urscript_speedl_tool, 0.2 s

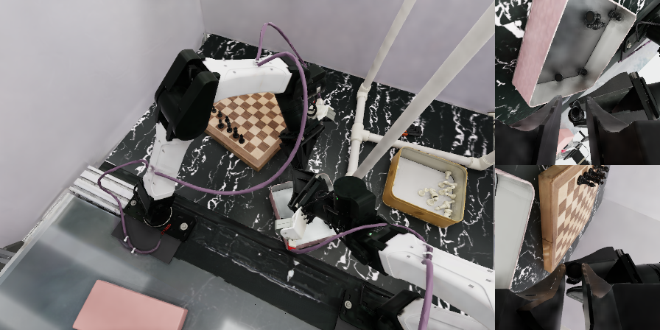R 124 593 305, -65 43 63, -43 -89 17, 17. L 143 595 344, 41 75 -52, 56 -65 -51, 24. Camera 712, 1 87 49, 100 -1 0

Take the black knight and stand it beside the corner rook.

speedl(in_tool([0.000, 0.000, 0.000, 0.00, 0.00, 0.00]), a=5) # right
rq_move(226) # right
speedl(in_tool([-0.001, 0.007, -0.008, -0.02, 0.00, 0.02]), a=5) # left
rq_move(189) # left
